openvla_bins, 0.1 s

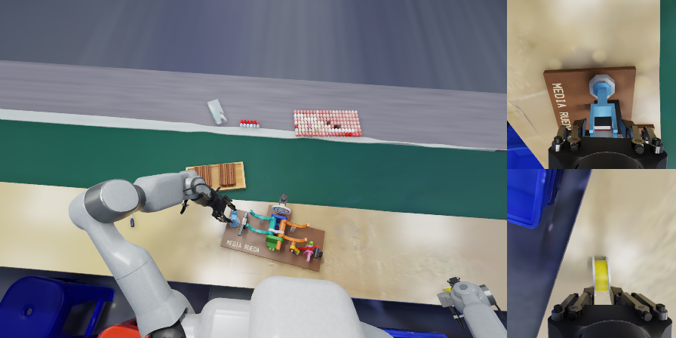R 802 471 1123, 47 25 84, -29 -86 42, 24. L -84 197 1179, 46 52 72, 29 -86 43, 52. Camera 1256, 1 -45 -90

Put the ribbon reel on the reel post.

128 128 128 128 128 128 0 125 122 117 132 124 116 150
